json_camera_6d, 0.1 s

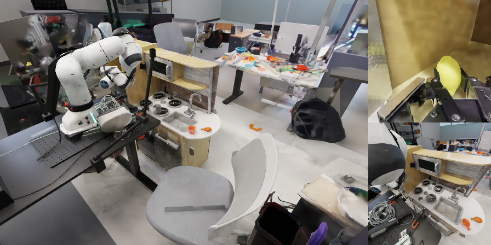R -583 -424 1715, 0 -45 89, 100 -4 -2, 34. Camera 903, 1 -80 -60
{"arm": {"position": [-0.583, -0.424, 1.715], "rotation": [-0.042, -0.892, -0.450, 0.999, -0.037, -0.020], "gripper": 0.034}}

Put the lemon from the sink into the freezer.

{"arm": {"position": [-0.579, -0.422, 1.724], "rotation": [-0.012, -0.889, -0.458, 1.000, 0.001, -0.028], "gripper": 0.000}}
